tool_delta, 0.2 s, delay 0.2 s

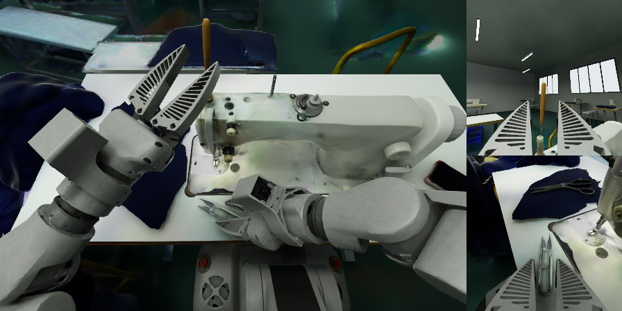R -13 509 150, -56 79 25, 40 0 91, 40. L -52 218 281, 59 -29 75, 79 -1 -62, 51. Camera 531, 0 86 51, 100 0 0

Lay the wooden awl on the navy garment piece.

R506501481500500500504 L501500525499500500501
